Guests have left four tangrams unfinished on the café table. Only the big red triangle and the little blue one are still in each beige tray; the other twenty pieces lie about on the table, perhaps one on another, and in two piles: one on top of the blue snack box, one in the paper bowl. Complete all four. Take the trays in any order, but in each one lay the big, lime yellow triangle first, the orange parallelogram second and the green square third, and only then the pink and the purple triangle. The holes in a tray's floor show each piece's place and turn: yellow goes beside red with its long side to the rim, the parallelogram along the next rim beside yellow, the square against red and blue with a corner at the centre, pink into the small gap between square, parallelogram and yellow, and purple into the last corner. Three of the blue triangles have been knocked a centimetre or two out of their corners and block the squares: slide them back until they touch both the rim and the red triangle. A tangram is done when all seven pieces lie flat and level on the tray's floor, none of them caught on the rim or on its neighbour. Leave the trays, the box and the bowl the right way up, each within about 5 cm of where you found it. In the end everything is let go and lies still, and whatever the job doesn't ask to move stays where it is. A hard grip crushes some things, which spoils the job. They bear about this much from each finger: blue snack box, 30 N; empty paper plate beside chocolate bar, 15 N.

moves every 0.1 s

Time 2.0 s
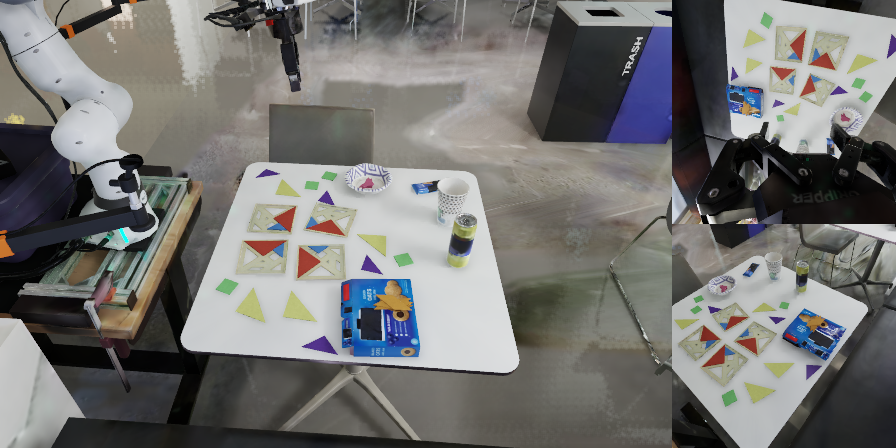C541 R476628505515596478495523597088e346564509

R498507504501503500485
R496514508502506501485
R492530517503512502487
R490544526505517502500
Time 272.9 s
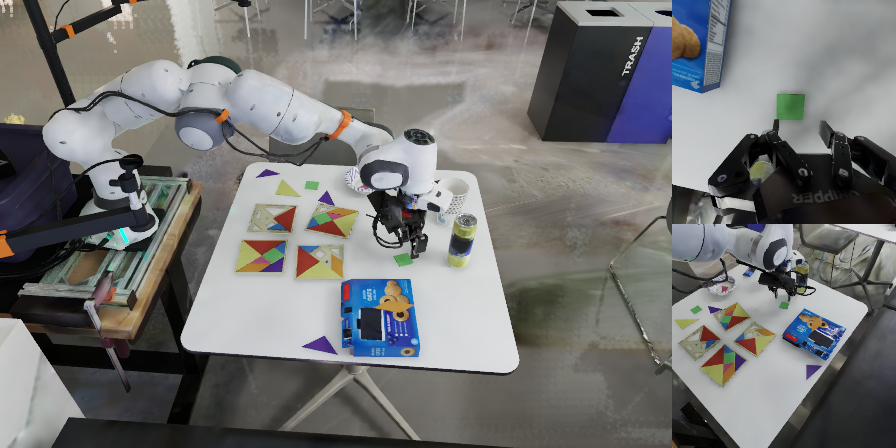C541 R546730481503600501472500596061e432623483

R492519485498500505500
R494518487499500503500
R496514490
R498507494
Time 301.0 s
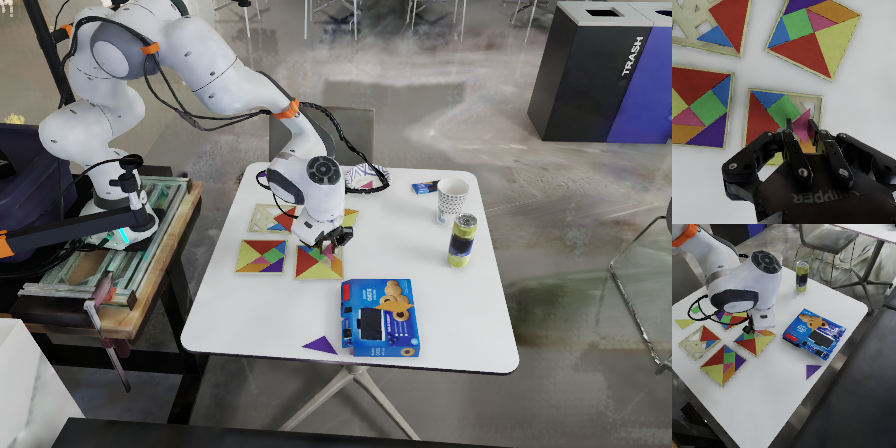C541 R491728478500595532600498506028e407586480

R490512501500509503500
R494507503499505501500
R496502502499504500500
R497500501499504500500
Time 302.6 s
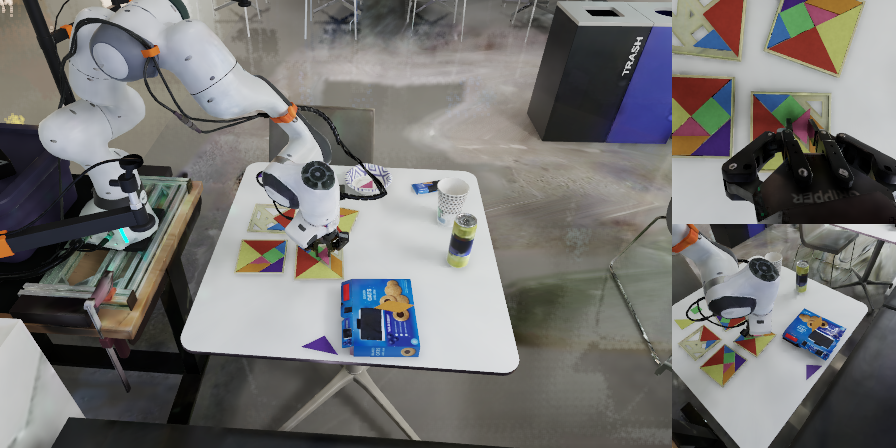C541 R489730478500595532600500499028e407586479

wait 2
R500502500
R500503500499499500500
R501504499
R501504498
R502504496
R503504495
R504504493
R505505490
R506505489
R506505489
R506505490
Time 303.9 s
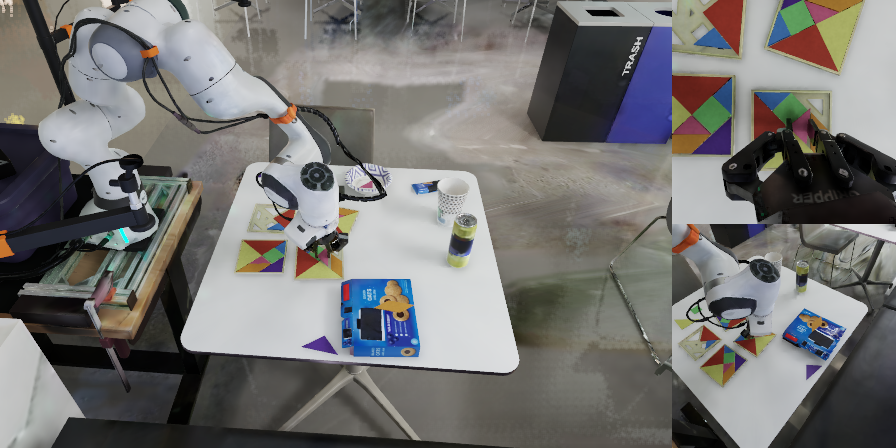C541 R489730477500595532600500499028e406586479

R506505492
R506505493
R506505493
R505506494
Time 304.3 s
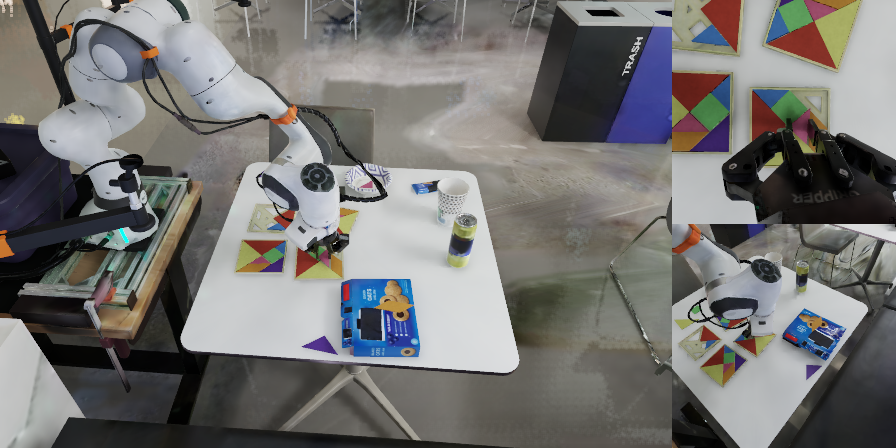C541 R489730476501595532600500499028e407586478

R504505496
R502504499
R501502501
hold
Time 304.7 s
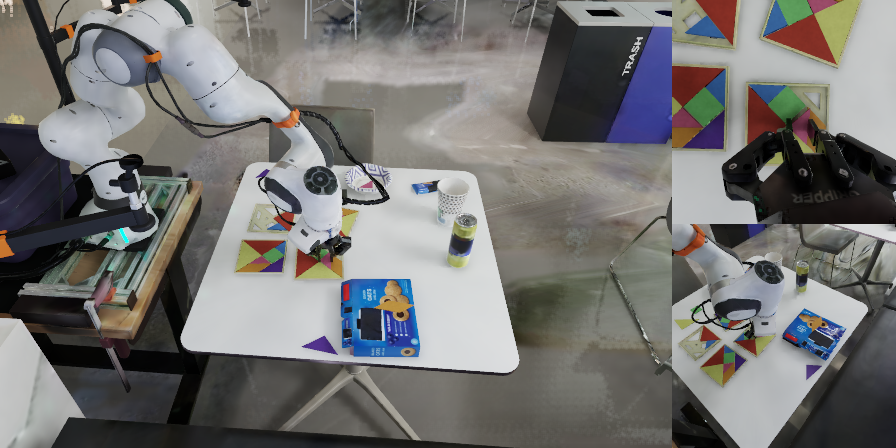C541 R490732475500595531600500500028e408588478

R499499501
R498499501
R498499501
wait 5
R499499500500500500508
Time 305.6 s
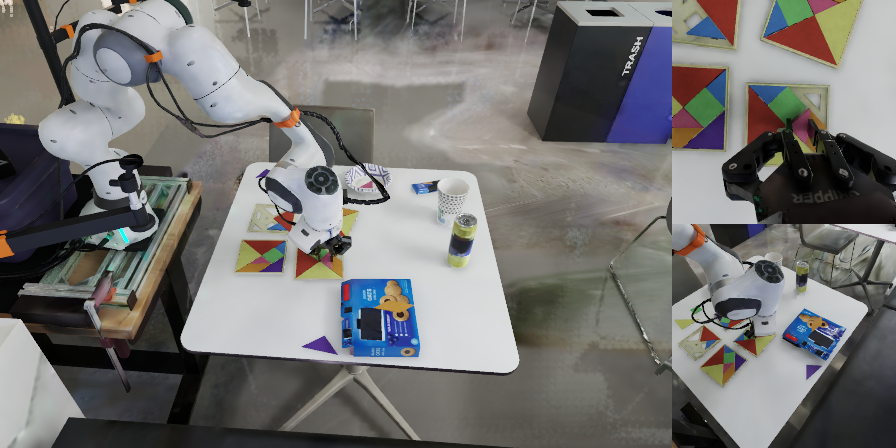C541 R490732475500595532600500500028e408588478

R499499500500500500508
R499499500500500500507
hold
hold
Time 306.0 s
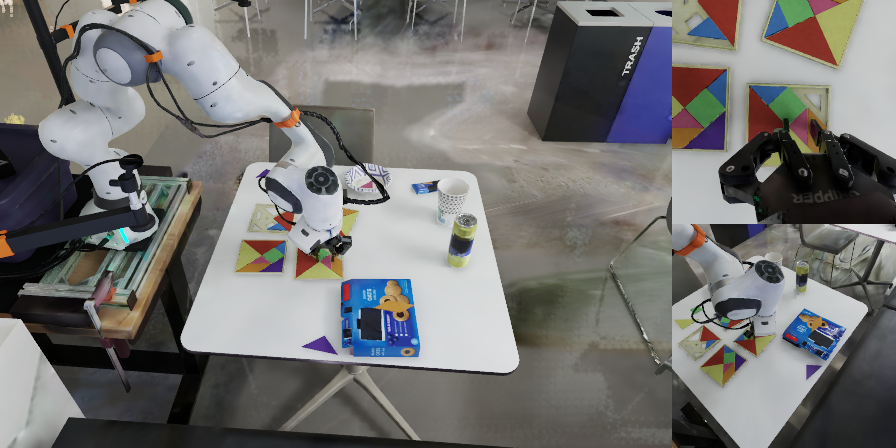C541 R490732476500595532600500501036e408588478

hold
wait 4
R501492499500500500525
R501485499500500500525
R501474487498493498523
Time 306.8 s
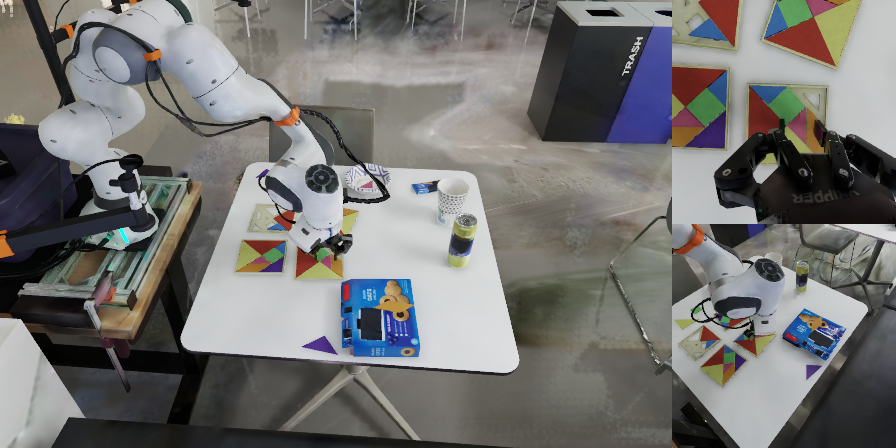C541 R491730475500595531600500501051e407587478

R500465475497487496514
R498467454494476493506
R498473439492467491500
R497484429491461490500
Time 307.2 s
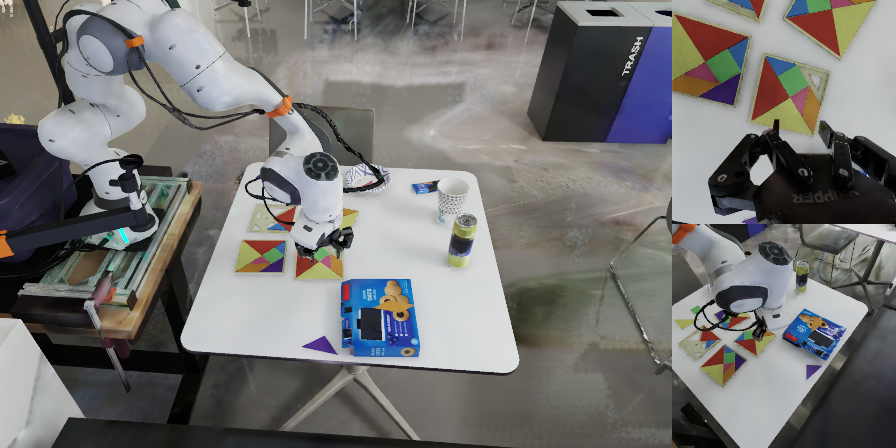C541 R490720462500597524596494526061e402583478

R497493426491459491500
R499499426491457492500
R501502427491456493500
R505507427491455495500
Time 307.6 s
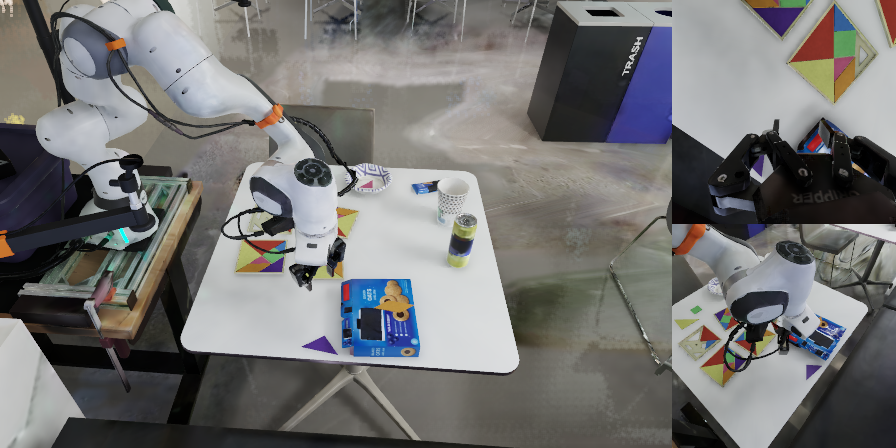C541 R487718439500599513576492565061e400584473

R507510427491455496500
R508521429492457497500
R509531431492458498500
R510542447494468499500
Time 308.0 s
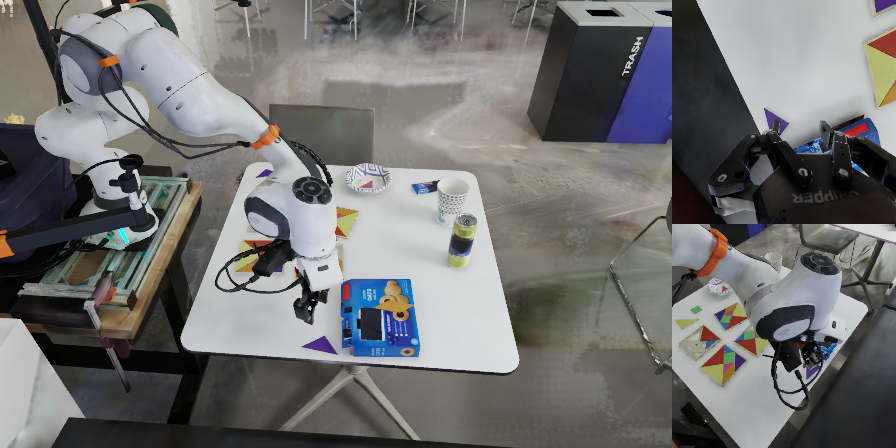C541 R485721418498600502541498591061e401589466

R512551463496477498500
R515547480498487498500
R515539490499493497500
R515524494500495497500
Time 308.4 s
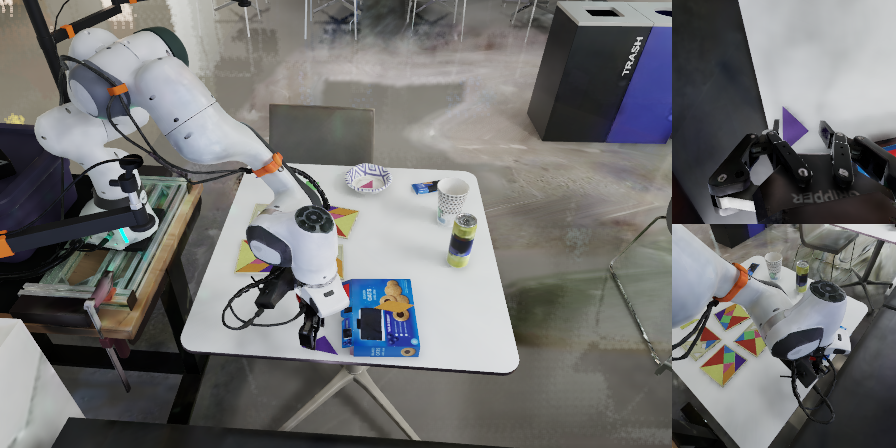C541 R485732412498600501529500596061e404596460

R514513495499496497500
R513506495499497497500
R512505495499498498500
R511505496499498498500
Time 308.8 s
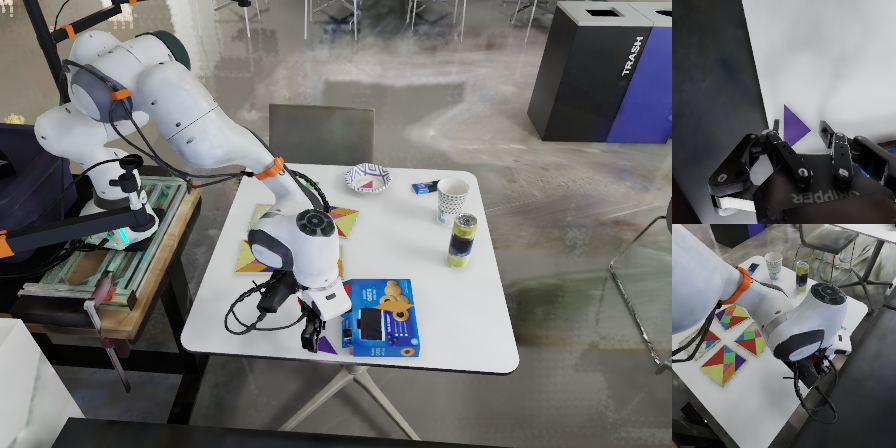C541 R486733411498600500527500596061e405598460

R510506497
R509507498
R507506500
R504504500
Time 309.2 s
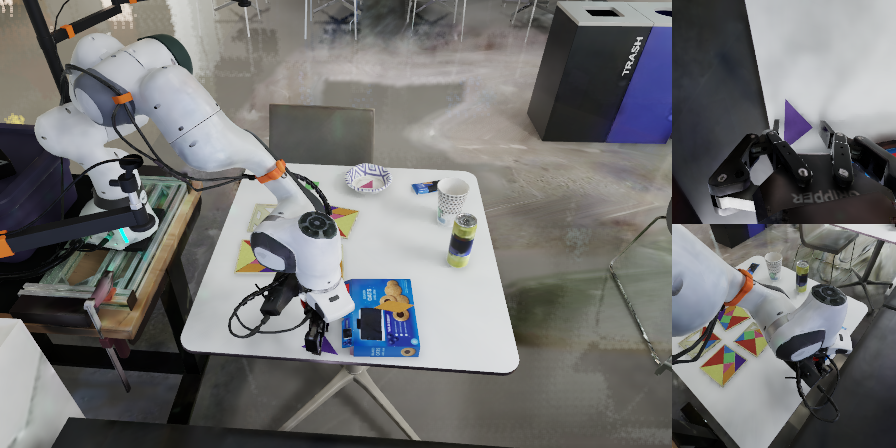C541 R488735411499600499526501597061e406599459

R502501500
hold
R500498500
R499498501
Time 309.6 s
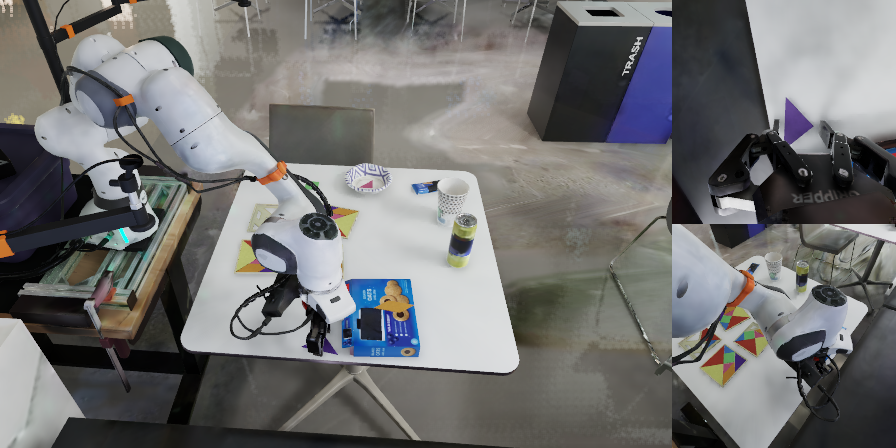C541 R489735411500600499525501597061e406600459

R499499501
R499499501
R498499501
R498499501
R498499501
R498499501
R498499501501500500478
R498499501501500500478
R498499501501500500480
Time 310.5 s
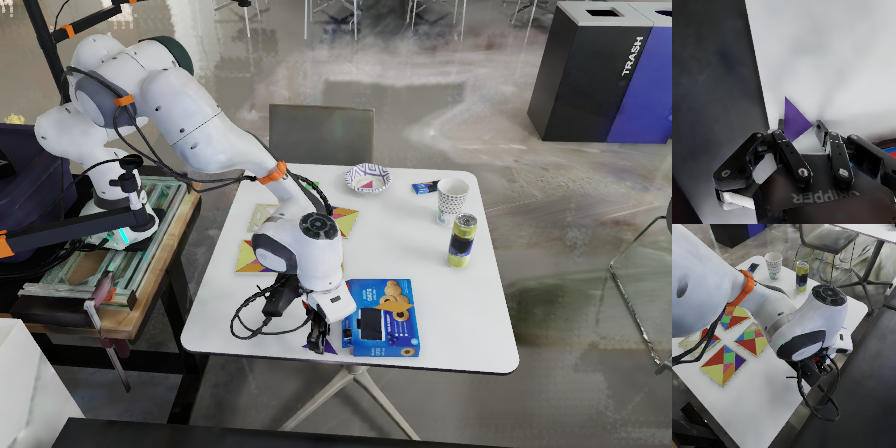C541 R489735411500600499525501597045e406600459

R498499501500500500489
R497501500
R497501501
R497501501
R497500501
R497500501
R497500501
R497500501
R499493500
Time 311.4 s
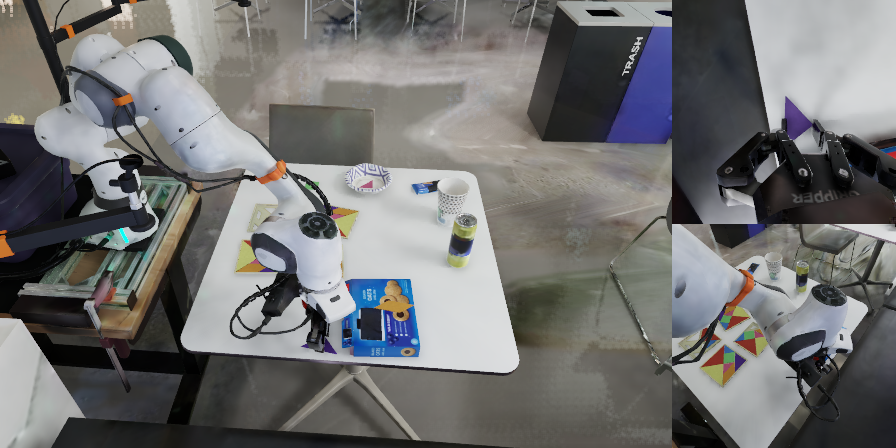C541 R489735411500600500525500597041e406599459

R500486499
R502470507501502501500
R503455515501503501500
R505450538503508503500
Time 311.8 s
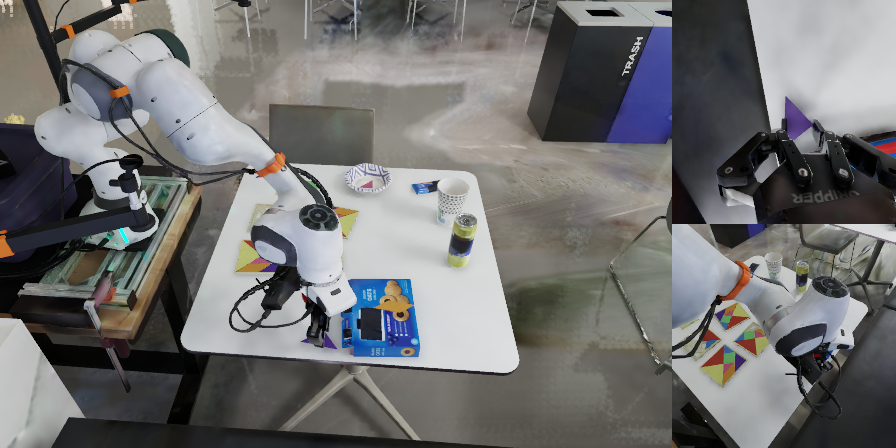C541 R489729412499600499526501597041e405596461

R506450558505512504500
R507463574505515505500
R507476582505517506500
R507487585505518507500
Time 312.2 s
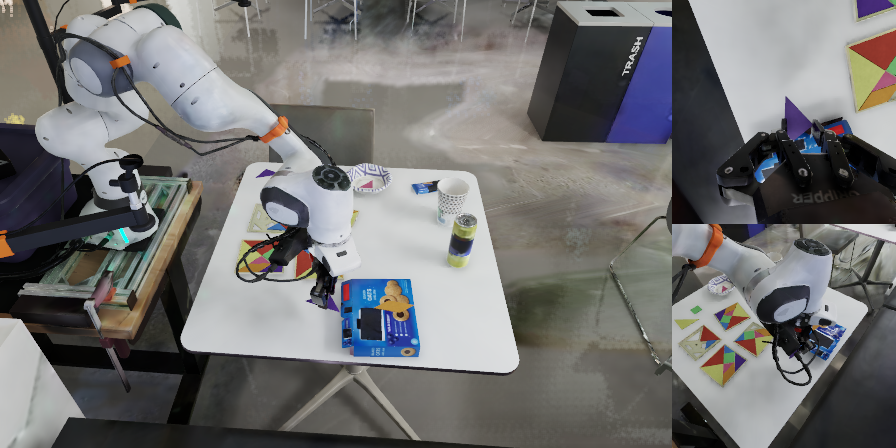C541 R492719432495600504537498593041e403588469

R506493584505519507500
R507495582505519507500
R507495580505519507500
R508495580504519508500
